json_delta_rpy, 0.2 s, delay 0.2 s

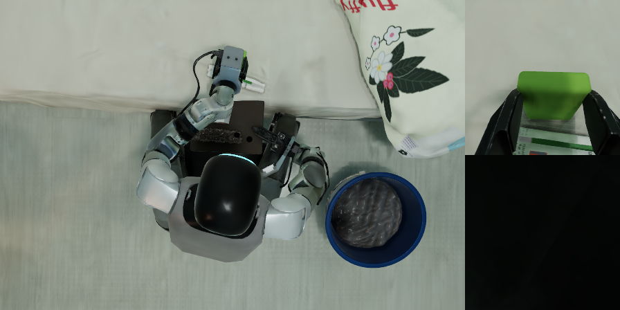R 183 -41 443, 24 97 -5, 6 3 100, 20. L 353 63 523, 81 2 -59, 2 -100 -1, 50. Camera 145 3 1895, -3 0 -100, 25 -97 -1

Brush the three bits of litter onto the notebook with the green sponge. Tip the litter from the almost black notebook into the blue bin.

{"right": {"grip": 0.00}, "left": {"position": {"x": -0.1, "y": 0.7, "z": -0.4}, "grip": 0.12}}
